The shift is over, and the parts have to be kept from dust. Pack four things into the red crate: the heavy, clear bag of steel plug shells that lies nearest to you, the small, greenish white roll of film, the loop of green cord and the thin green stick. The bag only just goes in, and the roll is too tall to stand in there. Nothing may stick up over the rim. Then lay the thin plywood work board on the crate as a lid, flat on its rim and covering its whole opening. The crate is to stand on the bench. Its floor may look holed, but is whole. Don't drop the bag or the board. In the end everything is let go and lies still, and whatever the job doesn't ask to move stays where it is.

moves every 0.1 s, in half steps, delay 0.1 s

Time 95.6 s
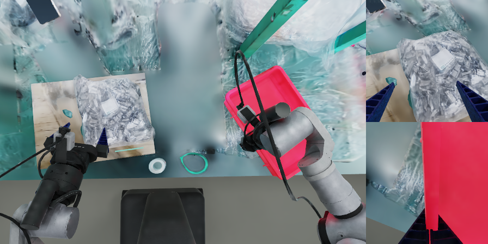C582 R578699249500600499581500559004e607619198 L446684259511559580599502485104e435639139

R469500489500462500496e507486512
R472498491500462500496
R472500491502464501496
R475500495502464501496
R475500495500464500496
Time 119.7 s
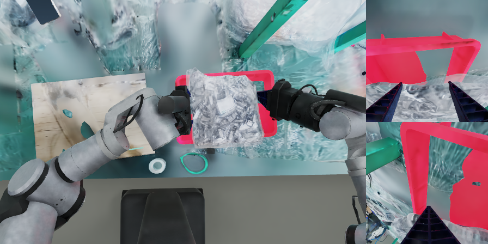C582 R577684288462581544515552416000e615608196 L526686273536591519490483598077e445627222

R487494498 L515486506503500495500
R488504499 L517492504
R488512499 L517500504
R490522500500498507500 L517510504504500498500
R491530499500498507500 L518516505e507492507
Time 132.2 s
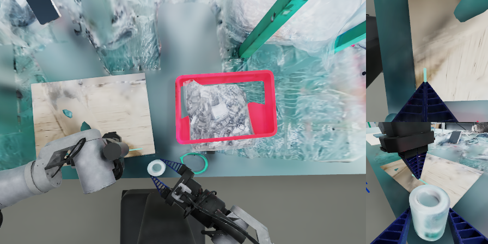C582 R497688228422527557559503580055e597631153 L469696239500600501488499599003e407620212

R540460523475526512490 L505480511507524500498
R539460521475526512490 L506480509507524500498
R542468526475524512490 L506480509507526500498
R545474530477526513490 L506482509507526500498
R549484535478526511490 L508482510508524498498
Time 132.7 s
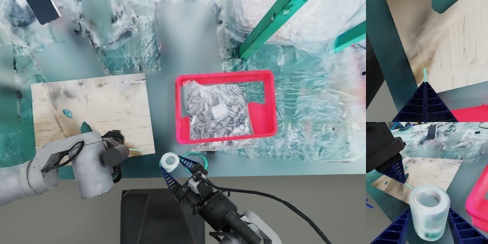C582 R508680234432533566574526562055e598626145 L470691241500600507510493599003e407617214

R551492535475526512490 L508482510508524498498
R554496542475524512490 L514484512507524500498
R554500542475524512490 L519486515507524500498
R556500543476526510490 L528488516507526497498
R555498544477526513490 L532490517507526497498
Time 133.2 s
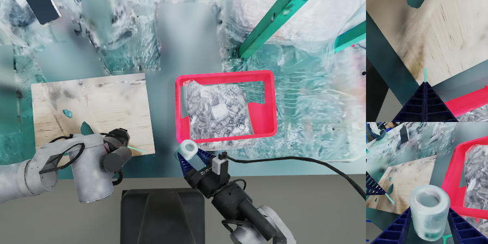C582 R521680243444544571581547535055e597626142 L473687244503599513532487594003e407614217

R556498543477526513490 L540496520507524500498
R557500544476524510490 L544498520507524500498
R555498544476524510490 L550500522508524498498
R555498547478526511490 L551502525508524498498
R555498544477526513490 L552502523507524500498
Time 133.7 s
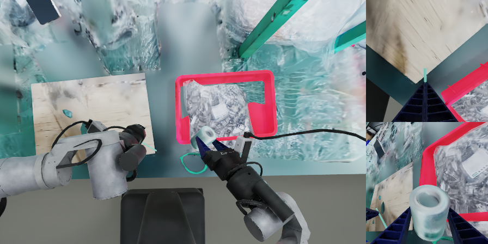C582 R535681253455555571580561504055e596629146 L484686249508598518552481583003e414614222

R557500544475526512490 L552502523507524500498
R557500544476524510490 L554502524507524500498
R555500544476524510490 L554502524507524500498
R557502544476524510490 L554502524508524498498
R557500544476526510490 L552502523508524498498
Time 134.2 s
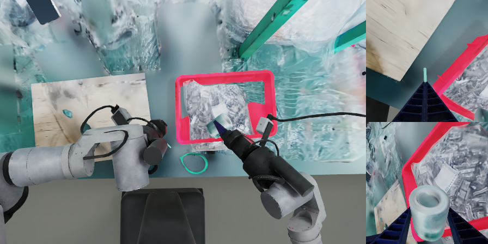C582 R549682263464567565569566471055e597632157 L498686255513597522569475568003e424615227

R559500545476526510490 L552502523507524500498
R556500543475524512490 L552502526507524500498e542508509
R558502542475524512490 L551504525507524500498e542508506
R557502544476526510490 L552502523507522497498
R557502544476526510490e503496567 L554502524508522498498
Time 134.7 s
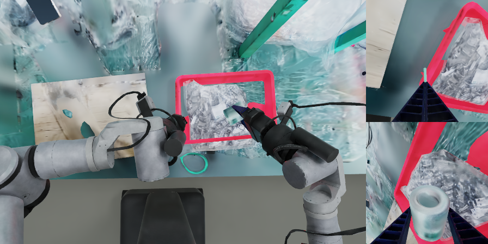C582 R563683273470578555552562441055e600632173 L512687260519595525583471548003e434615230

R556500543475524512490 L552502523507522500498
R557500544475526512490 L552502523507524500498
R557500544475526512490 L551502525507524500498
R557502541475526512490 L552504523507524500498
R557502541475526512490 L552504523506522499498
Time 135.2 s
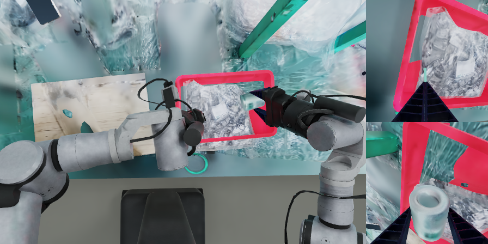C582 R578683283472586543530550419055e601628191 L526687266525593526591468526003e445614232

R555504540473526511490 L550504522506522499498
R552504540472526513490 L549504524507524500498
R534532525484516509490 L535518516504516501498
R515554510493506503490 L518528510503506499498
R502548497 L505524503
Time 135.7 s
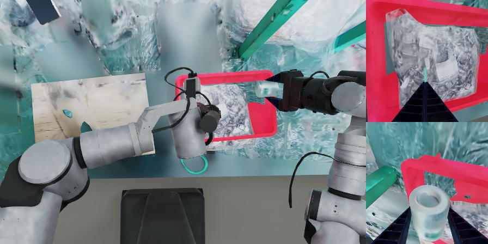C582 R589687292472591532510536407055e599620208 L537689271531592526594466508003e455612233

R499534502 L502520501
R501534503 L503516502
R498538499 L502518501
R500530500 L502514501500502500498
R499524502 L501512498
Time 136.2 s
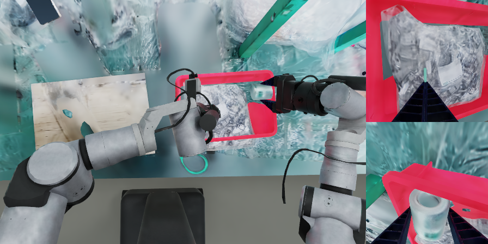C582 R590697292471591530509534407055e596621210 L538694272531591526594466507003e457614232

R498516499 L501508498
R498512499 L501508498e504490505
R500512500 L500510500e504488505
R498514499 L498508503
R497512501 L496508502
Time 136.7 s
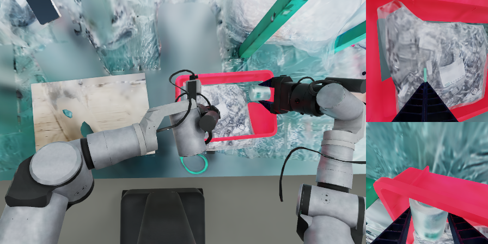C582 R590701292471591530509534406055e595621211 L538696271531591526594466506003e458613232

R497514501 L500508500
R500512500 L500508500
R500506500 L501506498
hold
hold
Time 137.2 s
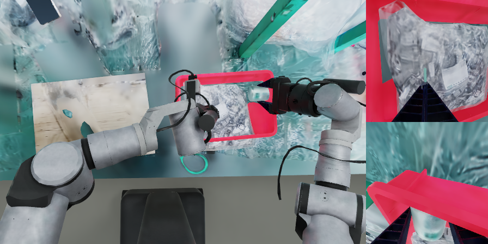C582 R590703292471591530509534406055e594621212 L538697272531592526594466507003e458613232

hold
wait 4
R500502500500500500514 L500500500500500500514
R500500500500500500514 L500500500500500500513
R500500500500500500513 L500500500500500500509
hold
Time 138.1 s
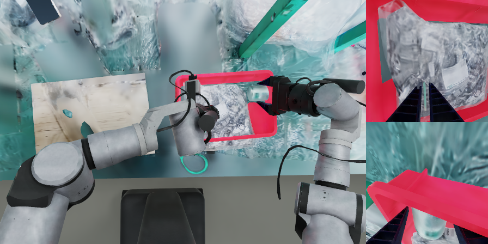C582 R590703292471591530509534406067e594621212 L538697272531592526594466506014e458613232

hold
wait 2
R500470500 L497462501
R500438500 L494424501
R501432498 L473428508503500502500
R497442493501498498500 L448460508
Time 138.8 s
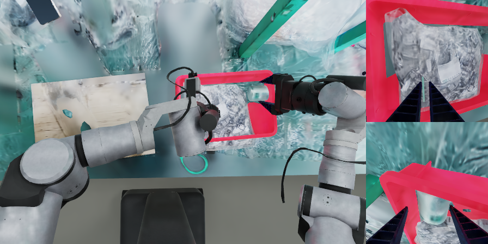C582 R589695292472591530509534406068e596621210 L536689272530592526594467507014e455610234

R496462492 L452482506502500504500
R492472490501494498500 L451494505502498504509
R487478479498492499500 L441498506502500504509
R487476477499492497500 L423502510501498506506
R481486470499488494494 L428502507501498506506
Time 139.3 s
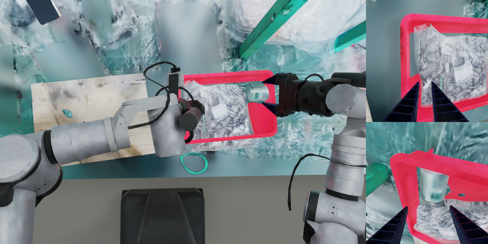C582 R587687288472592528514533407068e600621206 L522685274527592528595470507022e442607235

R476494464497484493494 L428502507501498506505
R474498460497482493500 L428502507503500507500e449506487
R475500459498482492495 L427502508503500507506e448508484
R474504456498484492495 L431500506501498506506
R473504458497484493500 L428498509
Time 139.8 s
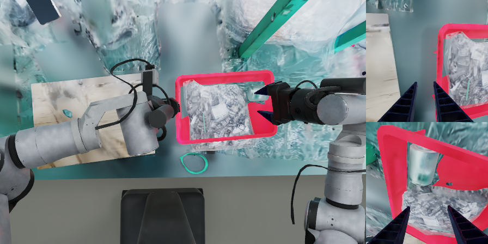C582 R580685279474594523529531409060e601623201 L503686276521593530597476507030e429607233

R473502458497482493495 L428498509502498504505
R473502458498482492500 L428500509504498505505
R474504456497484491500 L432500507502498504500
R474504456496482492500 L429500508501498506506
R473502458497482493500e516492487 L428500509501498506506
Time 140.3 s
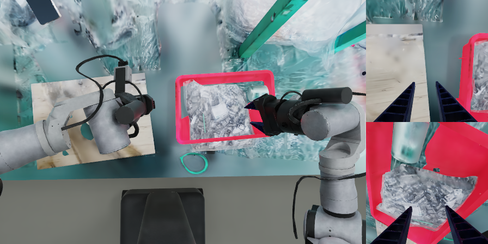C582 R573686269477596517544526414055e602625196 L484687279516593532598480508037e417604229

R473502458498484492500e519488486 L431500509502498504500e459500475
R472502456498482492492 L428500509502498504505e460502473
R472502456497482493492 L427502508501498506505
R474504456496482492495 L428500509503498507500
R473504458496482492495 L429500508504498505506
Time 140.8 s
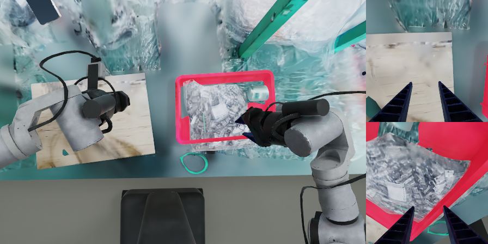C582 R566686258481597512559521422048e605624193 L466687281511593534599485509045e407602223

R472502456498482492495e516484498 L428500509502498504505
R472502456498484492500e520480499 L427500511501498506500
R473504455497482493495 L429498512503496507506
R470502458497482493500 L428500509504496505506
R473502458498482492500 L426500510502498504500e473496472
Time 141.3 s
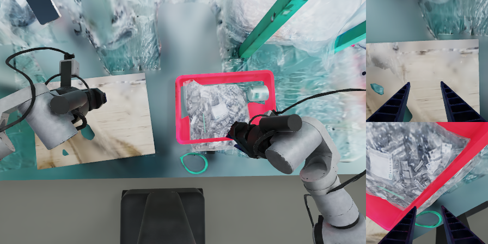C582 R559687247486599507571515431040e607622193 L448687283506593536599490510053e399598218

R470502458497482493500e507486514 L426500510501498506506e476498474
R469502460497482493500e508482520 L427500511501496506505
R474500460498482492500 L427500511502496504500
R470500458497482493492 L424500512504496505506
R470502458497482493492 L424500509503498507506
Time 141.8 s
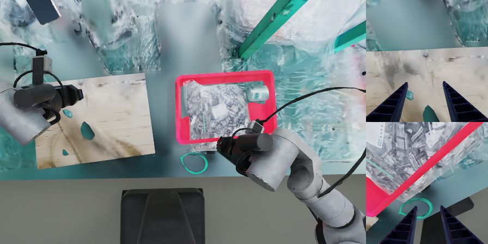C582 R552688236493600503582508443037e607621196 L429688286501592538599494511061e393596213

R473502462497484493495e498486528 L432500507
R481500475498490496500e507476529 L455500506501496503500
R488498482499490497495 L462498506502496504505
R486500478499490497500 L466498508502498504505
R487502479498492496500 L462498506
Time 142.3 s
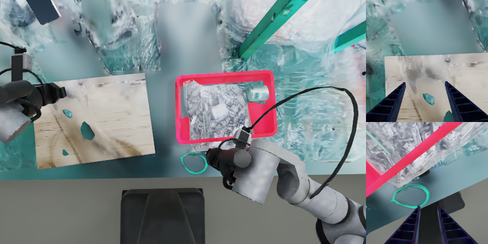C582 R546688229497600501588503452028e606619201 L416688288497592539599498512068e391594210

R488500485499494497500e500480524 L471498504
R491500489499494497500e505472528 L476498503
R497500491499494497500 L481498504
R494500491 L483498503502500501500
R494500491500496500500 L486498503
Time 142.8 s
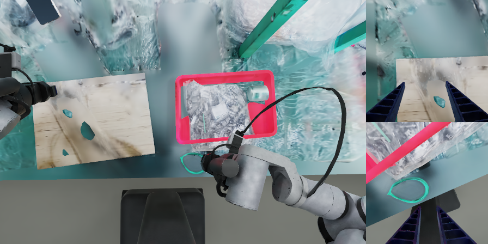C582 R544688226499600500590501456027e605617205 L410689288496592540599499512069e390594209

R495500494e501482520 L486498503
R496500492499496497500e501478523 L486498503
R499498494 L486498503502498501500e499508494
R496500495 L492498502e499508494
hold
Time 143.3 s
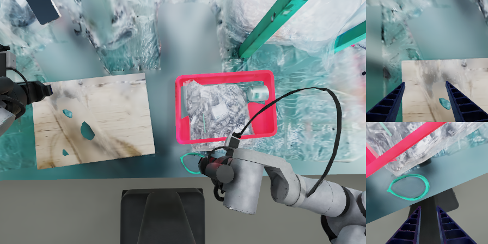C582 R543689224500600500591500459027e605615207 L407689289495591541599500512069e390594208

hold
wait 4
R500524500500496500500 L498520521
R500548500500492500500 L496542541
R502544497 L496538538
R502546497497494501500 L491538538
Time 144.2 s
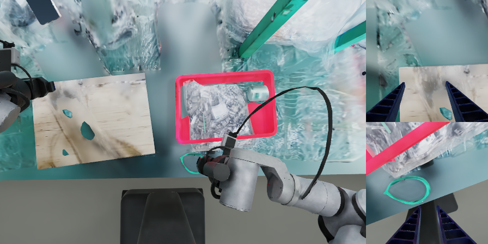C582 R543694224500600500592500462027e604617207 L406694293496591541599500512069e393599211

R500556500499492502500 L491546545499498502500
R501544498 L495538533
R502534497498498499500 L492534519
R500536500500496500500 L494544513
R501534498 L497542505
